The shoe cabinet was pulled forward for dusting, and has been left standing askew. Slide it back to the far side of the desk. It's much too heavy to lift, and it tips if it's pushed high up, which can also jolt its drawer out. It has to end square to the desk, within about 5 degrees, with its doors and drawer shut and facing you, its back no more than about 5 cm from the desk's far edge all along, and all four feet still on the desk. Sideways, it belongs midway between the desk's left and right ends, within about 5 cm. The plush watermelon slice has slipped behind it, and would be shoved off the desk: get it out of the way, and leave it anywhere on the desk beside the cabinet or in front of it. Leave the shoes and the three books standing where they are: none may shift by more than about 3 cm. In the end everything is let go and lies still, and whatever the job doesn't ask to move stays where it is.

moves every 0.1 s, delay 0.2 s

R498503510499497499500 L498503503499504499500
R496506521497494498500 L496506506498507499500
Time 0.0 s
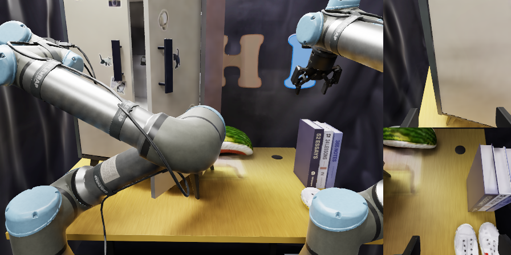C516 R605538487501588548600498501087 L393536484497553585600502502088

R493511541495489497500 L490512513497514498500
R492513553494486497500 L485516518497518498500
R493516562494483497500 L478522524497523497484
R494517564494482498500 L475525527497525497484
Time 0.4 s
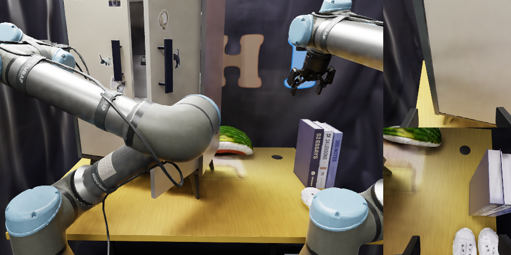C516 R603541496500590544599496510087 L391539487507555583600500491088

R495520564495481499500 L472530529497526498470
R495522564495481499500 L472532530498526498484
R496524562496481499500 L473535529499524498470
R496526563496481499500 L474536529499524498484
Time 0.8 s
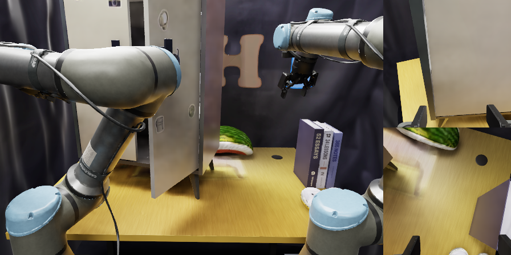C516 R601548519493593536595495532087 L382548496534557575592496461064

R497529562496481499500 L476538529500524499472
R497529561497481499500 L478538530500524499485
R497530560497481500500 L481539530501523499473
R497530560498481500500 L483539531501522499486
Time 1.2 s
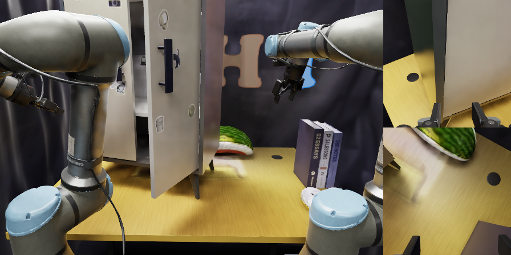C516 R599559544486595528582496556087 L372563508558557559574494433027

R498531561499481501500 L486540532501522499474
R499531560500481500500 L488540533501522498486
R500532560501481501500 L492541534502521498489
R499533559501482501500 L495541534503520498500
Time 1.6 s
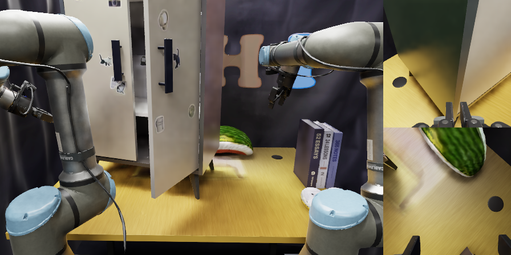C516 R598568563480595523569497572087 L367575518571555544555494417006

R499536558501481501500 L500541534503521498500
R498538556501481501500 L504541533503522498500
R496541548501480501500 L509534527503521498500
R493543542501480502500 L513527521503519499500
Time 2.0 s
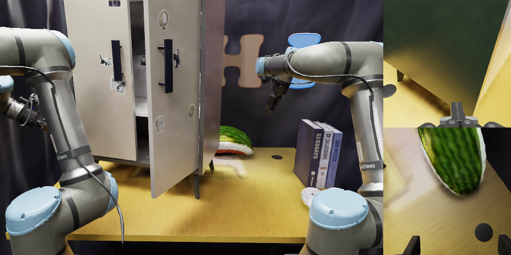C516 R598580584474595519550497586087 L366589530581552525532496405001

R492536526500483502500 L513515511502515499500
R492529516499487501500 L511509506502512499500
R495515505499494500500 L506503501501506499500
R497507503 L502502501
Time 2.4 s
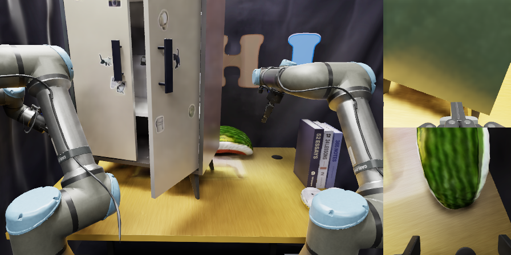C516 R595595598468594512528497596087 L370598537586550507508500400001

hold
hold
hold
hold
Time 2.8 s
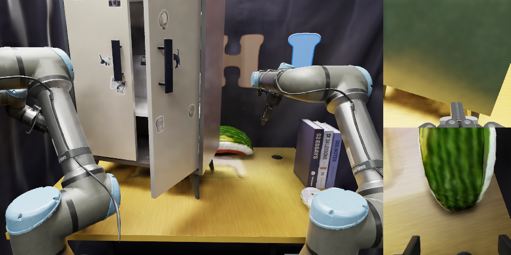C516 R594597598468594511525497597087 L371599537586550505506500400001

R497508503
R495516507500499500500
R491532513501497500500
R489541516501496500500
R487546519501496500500
R486548519501496500500
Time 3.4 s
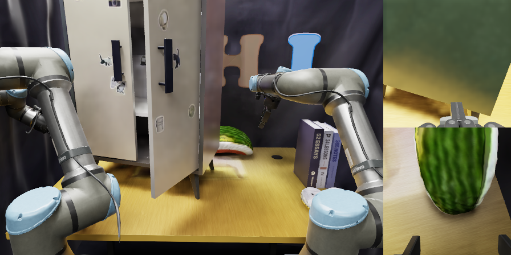C516 R592603601468594511524496597087 L371599537586550505506500400001

R484542516501497500500
R481537510
R480529505
R481526502
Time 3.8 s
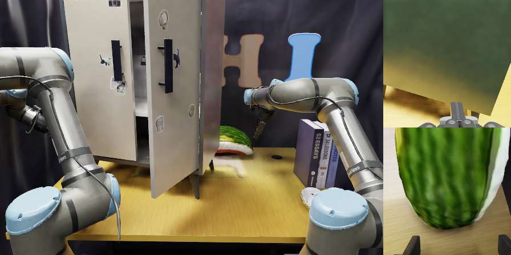C516 R587619607468594511520495598087 L371599537586550505506500400001

R485520501
R488516501
R494510501500500500460
R497506500500500500460
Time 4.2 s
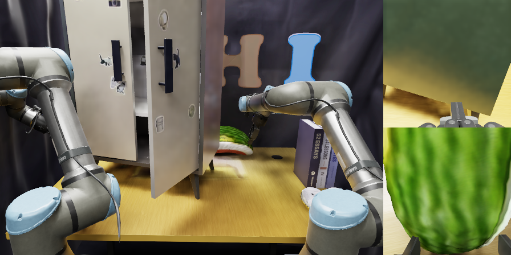C516 R580627608468594511519495598087 L371599537586550505506500400001

R500503499500500500460
R500502499499500500460
R500501500500500500460
R500500500500500500460
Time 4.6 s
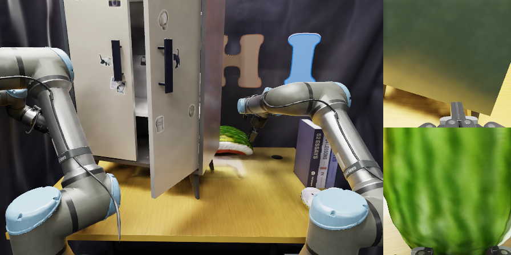C516 R580629608468594511519495598046 L371599537586550505506500400001

R500501500500500500465
R500500499499500500474
R500500500499500500475
R500501500500500500476
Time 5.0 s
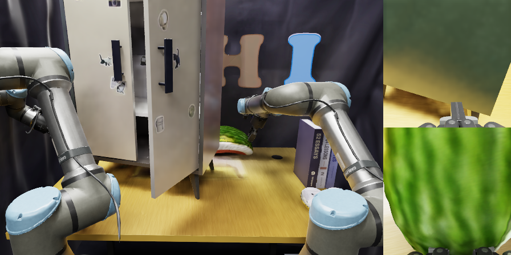C516 R580628608468594511519495598023 L371599537586550505506500400001

R500501501500500500477
R500501500500500500477
hold
hold
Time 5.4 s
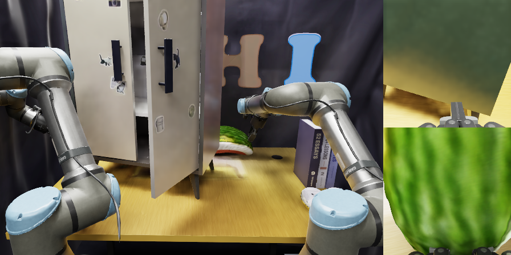C516 R579629608468594511519495598023 L371599537586550505506500400001

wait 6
R511498500
R522495499
R542492499
R552490499
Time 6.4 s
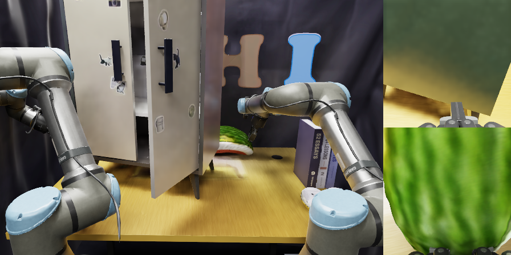C516 R583628608468594510519496598023 L371599537586550505506500400001

R561490498
R562495496
R563498496
R564499496
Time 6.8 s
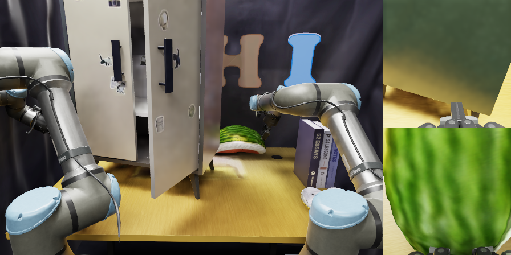C516 R602626607468594510519496598022 L371599537586550505506500400001

R563499496
R564498496
R563498497
R564498496
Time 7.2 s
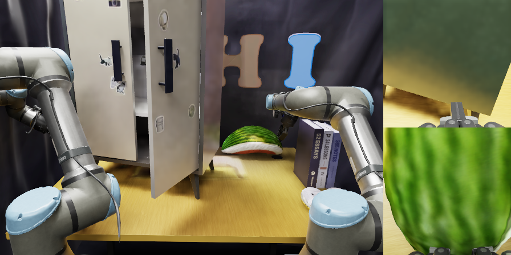C516 R622626606468594510519496598022 L371599537586550505506500400001

R560501497
R558504499
R544505501
R534504501
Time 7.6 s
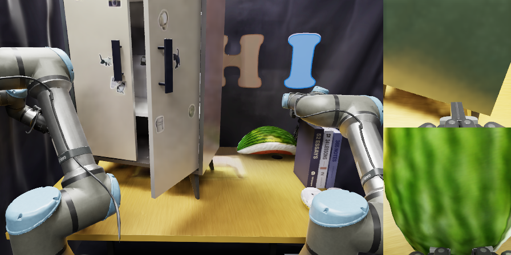C516 R645627604468594510519496598022 L371599537586550505506500400001

R517501500501500500540
R508500501501500500540
R501499500501500500540
R500497501500500500540
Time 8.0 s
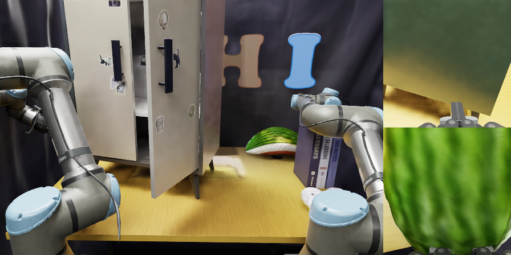C516 R656629604467594511519496598032 L371599537586550505506500400001

R500498500500500500540
R501496501501500500529
R500500500500500500516
R500497501
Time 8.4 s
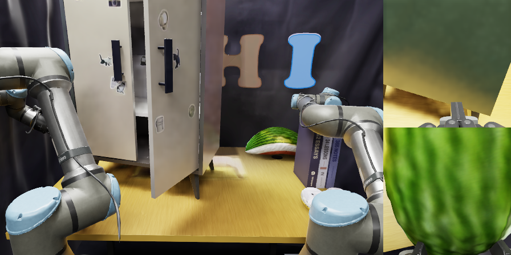C516 R655629605467594511519496598084 L371599537586550505506500400001

R501497501
R500502500
R500502500
hold
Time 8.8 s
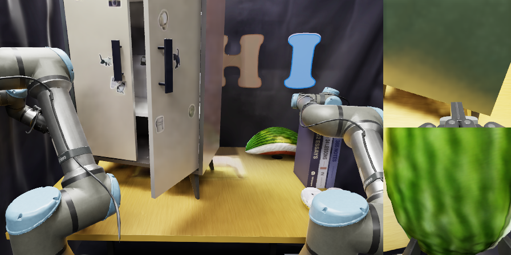C516 R656627605467594511519495598087 L371599537586550505506500400001

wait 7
R503495499
R506490498
R517473494
R525460491
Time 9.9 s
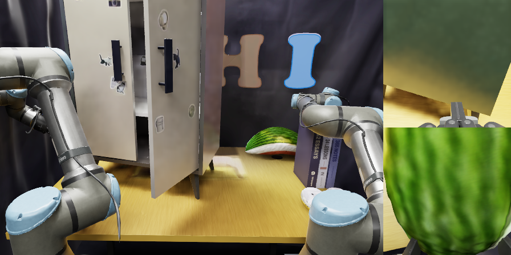C516 R656626605467594511520496598087 L371599537586550505506500400001

R521443486
R511438481
R496434478500502500500
R489430479500504499500
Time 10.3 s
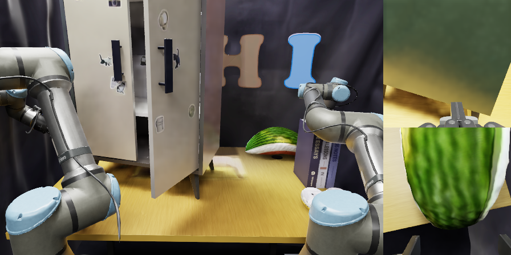C516 R663612601467594510520496598087 L371599537586550505506500400001

R474436477499507498500
R464441476499507497500
R454452471498508497500
R450456470499508496500
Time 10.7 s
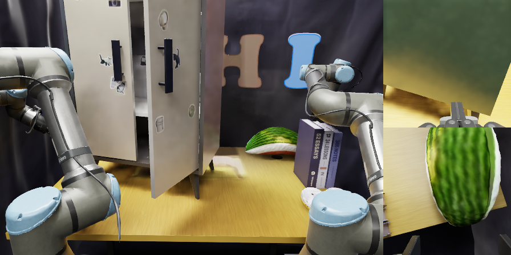C516 R656588592470595511526497596087 L371599537586550505506500400001

R444468468498508496500
R441473468499507496500
R439480468499507497500
R439482467499507497500
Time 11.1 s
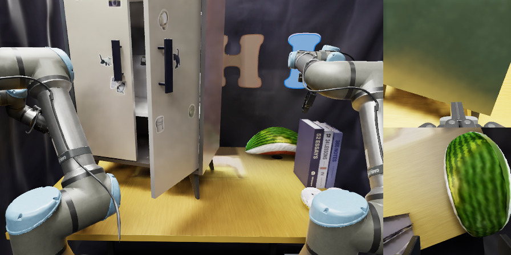C516 R639576582475596512534498594087 L371599537586550505506500400001

R439485466499507497490
R438487465500506496490
R439488463501505496484
R440489462501505497493
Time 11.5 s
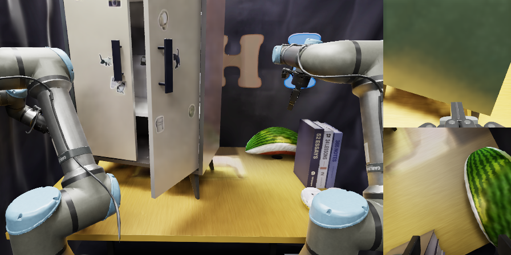C516 R617570570480597512542498591082 L371599537586550505506500400001

R442489459501506498487
R443490458502506498494
R445489455503506497487
R447490453503505498494
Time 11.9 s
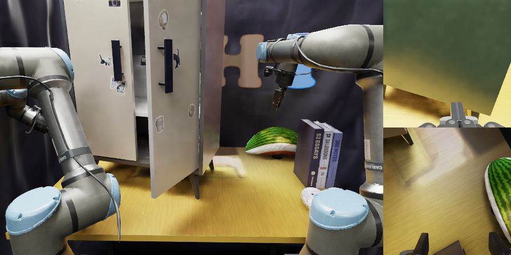C516 R593566554485598514549495587064 L371599537586550505506500400001

R450491449503506498487
R452492447503506499494
R455494444504506499486
R458495443504505500492
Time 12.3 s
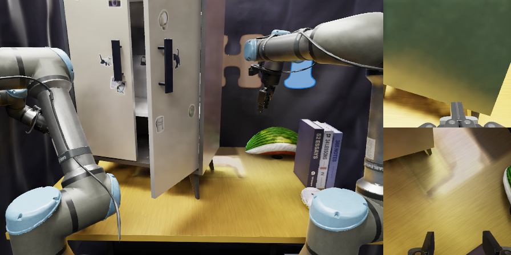C516 R575564536489598519555490583052 L371599537586550505506500400001

R462498440505506501485
R464500439505506502492
R467505437505507503485
R469508437505506503492
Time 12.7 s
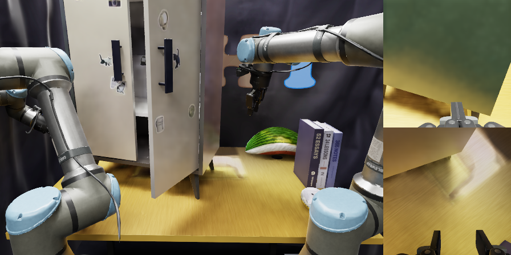C516 R561563515490596525562486578037 L371599537586550505506500400001

R471514436505507504483
R472518437506507504490
R472525440505508506480
R472529443506508507489
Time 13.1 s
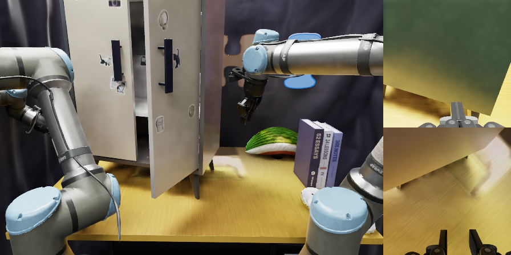C516 R551566495489594531567485572024 L371599537586550505506500400001

R468534448505508508481
R464536450506508508491
R458537457506508509492
R455536460507508509500
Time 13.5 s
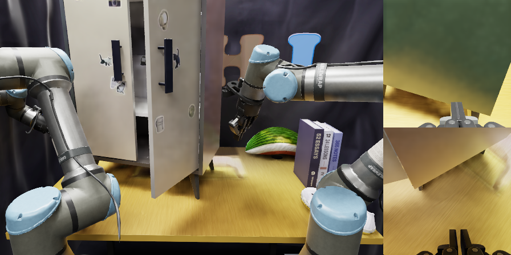C516 R539579473484590539577486563000 L371599537586550505506500400001

R449533464508509510500
R446531466509509511500
R442526470513511514500
R442524474516512516500
